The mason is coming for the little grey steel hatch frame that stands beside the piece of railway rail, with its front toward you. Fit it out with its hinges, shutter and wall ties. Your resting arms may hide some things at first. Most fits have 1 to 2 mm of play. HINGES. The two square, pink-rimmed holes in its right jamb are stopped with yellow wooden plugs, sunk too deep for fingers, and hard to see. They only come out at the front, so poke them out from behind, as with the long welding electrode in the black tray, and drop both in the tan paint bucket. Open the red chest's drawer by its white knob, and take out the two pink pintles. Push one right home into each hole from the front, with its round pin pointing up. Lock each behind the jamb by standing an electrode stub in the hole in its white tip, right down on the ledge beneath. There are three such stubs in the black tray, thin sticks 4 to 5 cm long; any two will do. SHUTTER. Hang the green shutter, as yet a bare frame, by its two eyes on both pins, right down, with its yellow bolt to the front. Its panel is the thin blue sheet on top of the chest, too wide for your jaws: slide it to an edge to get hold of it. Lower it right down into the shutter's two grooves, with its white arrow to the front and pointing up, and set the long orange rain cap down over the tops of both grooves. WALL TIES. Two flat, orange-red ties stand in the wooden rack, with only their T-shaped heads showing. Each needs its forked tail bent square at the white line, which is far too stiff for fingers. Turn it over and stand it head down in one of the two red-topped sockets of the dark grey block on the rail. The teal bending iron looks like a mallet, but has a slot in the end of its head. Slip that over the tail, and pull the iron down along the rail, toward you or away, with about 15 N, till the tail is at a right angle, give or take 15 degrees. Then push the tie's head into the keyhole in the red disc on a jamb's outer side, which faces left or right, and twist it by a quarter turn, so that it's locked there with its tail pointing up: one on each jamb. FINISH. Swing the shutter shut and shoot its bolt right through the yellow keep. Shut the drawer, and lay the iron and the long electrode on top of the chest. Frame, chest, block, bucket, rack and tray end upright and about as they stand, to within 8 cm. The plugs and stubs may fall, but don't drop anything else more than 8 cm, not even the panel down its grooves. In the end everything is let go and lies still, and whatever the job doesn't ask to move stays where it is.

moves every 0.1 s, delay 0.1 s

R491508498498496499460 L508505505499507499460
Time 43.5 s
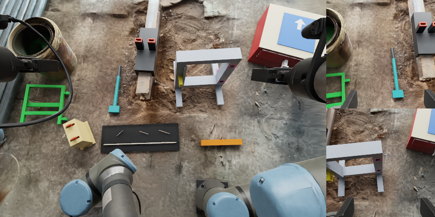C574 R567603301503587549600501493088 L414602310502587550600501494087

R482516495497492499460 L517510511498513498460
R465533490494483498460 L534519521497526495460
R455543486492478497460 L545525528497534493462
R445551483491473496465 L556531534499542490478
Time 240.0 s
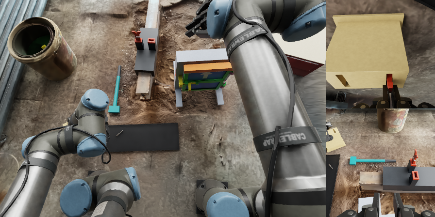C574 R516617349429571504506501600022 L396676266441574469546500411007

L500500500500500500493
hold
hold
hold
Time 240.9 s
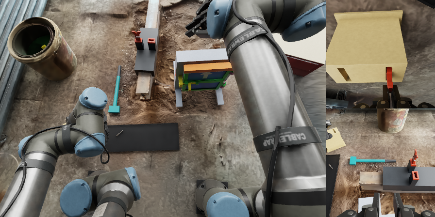C574 R516617349429571504506501600022 L396672265441574469546500411007

L500456501
L500451500
L500447500
L500448500
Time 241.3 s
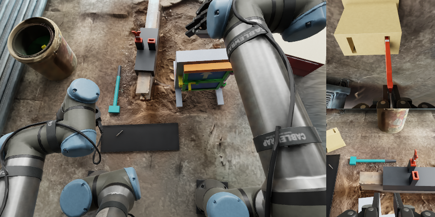C574 R516617349429571504506501600022 L396657266441574469546500411007

L506457505499501495493
L512465510498503489493
L529481523498505476493
L542491533500507467493
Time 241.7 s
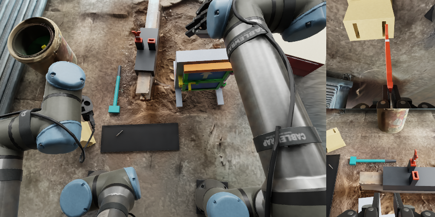C574 R516617349429571504506501600022 L399642268447579469544494410007

L556500543501509460493
L560501545503510459493
L563501547504510459493
L562500547506509459493
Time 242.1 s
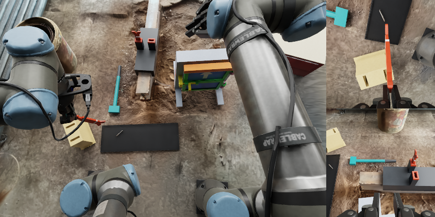C574 R516617349429571504506501600022 L418641283488596474527478406007

R495502491 L562497548507509459493
R490505482 L561495548509508459493
R479511463 L561492548510507460493
R472514452499501499500 L561490548511506460493
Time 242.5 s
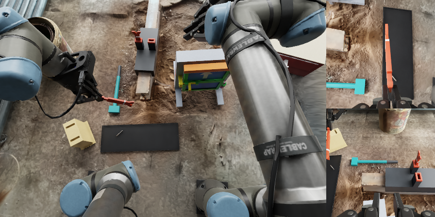C574 R513618344429571504506500600022 L441640300535592482505480402007

R467516443 L557488547512504462493
R468515445500500500500 L553488545512502463493
R475513457 L539490535509500472493
R482510469 L528493525506500480493
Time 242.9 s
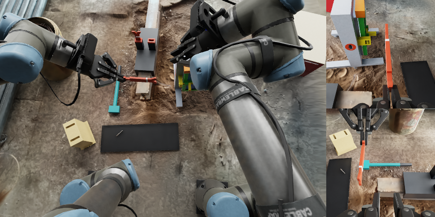C574 R502622325429571504507501600022 L461637317573567492494495400006

R492506486 L513496511503500491493
R497503494 L506498504502500496493
hold
hold
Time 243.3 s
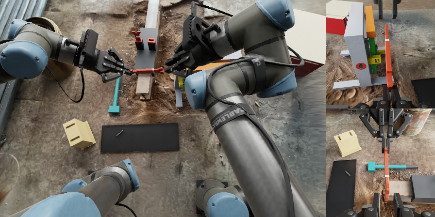C574 R498624320429571504507500600022 L466635321582558495493500400006

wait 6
R494507501500499498500
R488514503500499497500
R484518503501499497500
R485517502
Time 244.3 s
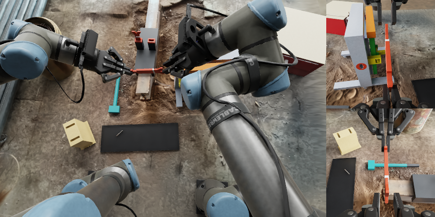C574 R496627320431572504506500600022 L466635321582558495494500400006

R486514501
R487513501
R492508500
R497504500
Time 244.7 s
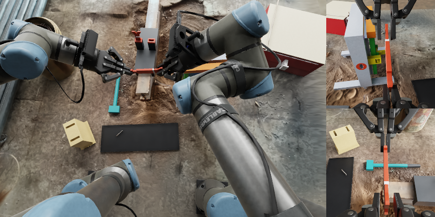C574 R491632321432573504506499600022 L466635321582558495494500400006

R500500500500500500478
R501499500500500500478
R500499500500500500479
R500499500500500500494
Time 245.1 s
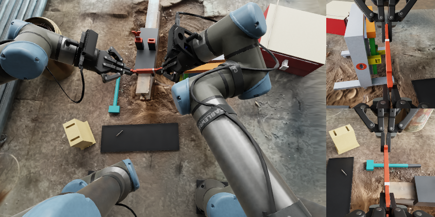C574 R491633321432573504506500600006 L466635321582558495494500400006

R500499500500500500494
R500499500500500500494
L500500500500500500518
L499500500500500500518
L491494501500500500518
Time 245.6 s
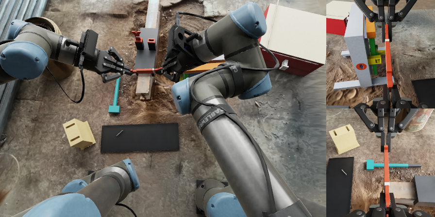C574 R491633321432573504506500600006 L466635321582558495494500400012

L482488502500500500508
L474489504496496505511
L471496506493492509511
R500499504496505500494 L471520511487484517511
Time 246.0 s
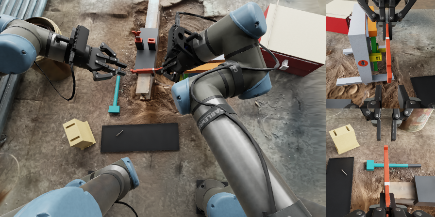C574 R491633321432573504506500600006 L460632322580560496496498400030

R500498509491510500494 L472539515484480521500
R497498518482520500494 L475560518482474525500
R495500525476526500494 L476567519482471525500
R493500530472532501494 L477571519485467525500
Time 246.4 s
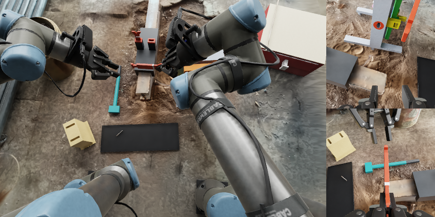C574 R490632325432574505522514597006 L449647328561579501526482405036

R494501531471534501494 L477570519487465523500
R494500532470535501494 L477568519491462521500
R493500532470535501494 L478566519493461519500
R493500532470534502494 L478563518496459517500
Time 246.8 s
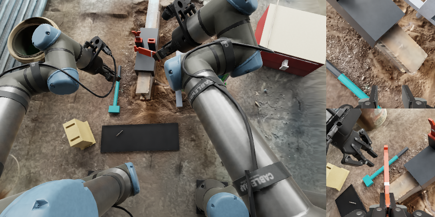C574 R488632336434575506558546568006 L441672335533594510570483431036

R493500532471535502494 L479561518498459516500
R493500533470535502494 L480557516502460514500
R493500532471535501494 L481553515504462512500
R493501533470535502494 L486539510505471508500
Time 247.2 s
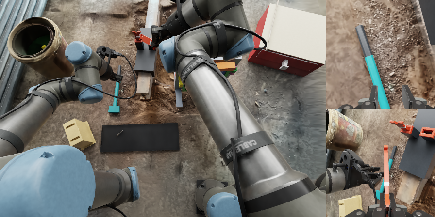C574 R485631348435576507576563516006 L433693341506598520597499475036

R493501532471535502494 L490528507503479505500
R492501533471536503494 L496513502502491502500
R492500532471535503494 L499507501500496501500
R493501533471535503494
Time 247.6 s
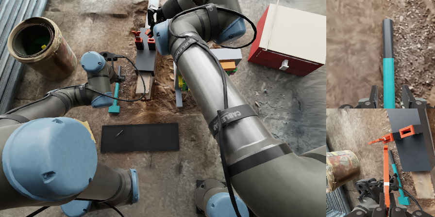C574 R482631360436577507568560459006 L429702344495597524600505499036

R493501533471535503494
R492502532471536503494
R493502532471536503494
R493505529471535504494
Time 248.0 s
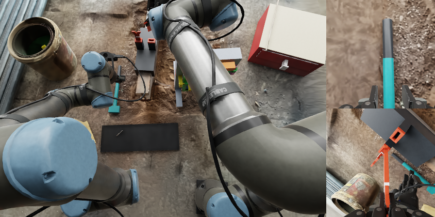C574 R480631371437577508537539416006 L429702344495597524600506499036

R493507526471534504494
R494513518476527503494
R495517513480521502494
R498523506489511501494
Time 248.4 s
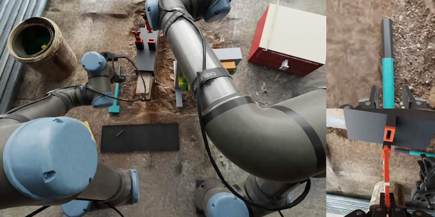C574 R477634380437577507499508400006 L430702344495597524600506499036

R499525503495505501494
R500518500
R500510500
R500502500
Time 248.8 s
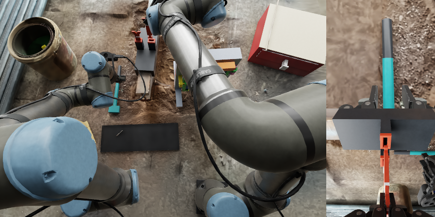C574 R477640381437577506492501400006 L430702344495597524600506499036

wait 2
R501505500
R502508501
R502511501
R501511501
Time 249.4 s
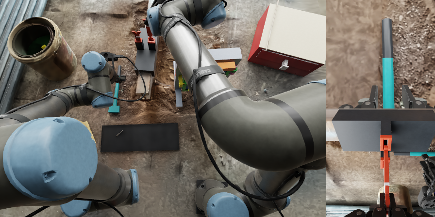C574 R477642381436577506492501400006 L430702344495597524600506499036

R501511500
R500511500
R500512499
R500512499
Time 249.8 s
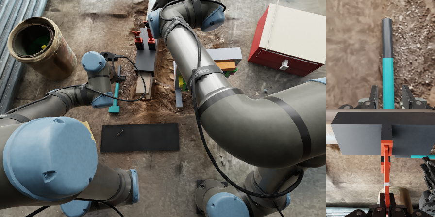C574 R478646382436577506492501400006 L430702344495597524600506499036

R500512499
R500511500
R500512500
R500512500
